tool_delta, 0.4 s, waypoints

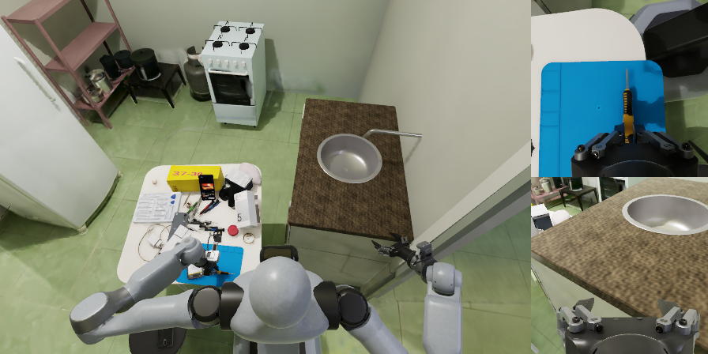R 463 1100 441, -31 60 74, 92 1 38, 90. L -264 1294 355, 19 98 -2, -10 0 -99, 12. Camera 1328, -2 82 57, 100 3 0

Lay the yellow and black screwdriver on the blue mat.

L498501511500500500488
